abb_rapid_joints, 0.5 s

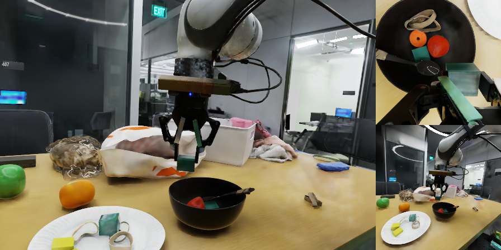R joints 0 -19 7 -141 3 123 60, 432 58 135, 0 3 -100, 83 56 2, 40. Camera 97 478 279, 62 -77 -13, -77 -63 6
MoveAbsJ [-0.2,-19.4,6.8,-141.2,3.3,122.6,60.1], vmax, fine, tool0;
g_MoveTo 40.0;

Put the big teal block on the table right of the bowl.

MoveAbsJ [-4.8,-23.8,1.5,-144.9,-0.3,121.7,52.0], vmax, fine, tool0;
g_MoveTo 0.3;
